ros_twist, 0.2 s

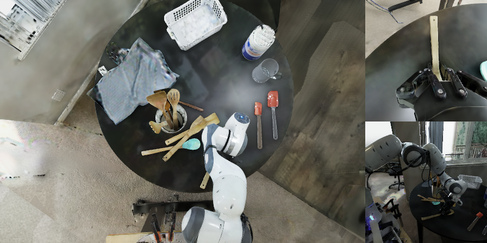R 479 -224 14, -51 25 -82, 44 90 0, 30. Camera 578 -54 1390, 7 -1 -100, -5 -100 0

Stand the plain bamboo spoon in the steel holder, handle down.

twist: {linear: {x: 0.002, y: 0.003, z: 0.020}, angular: {x: 0.00, y: 0.03, z: -0.01}}
gripper: {position: 0.000}
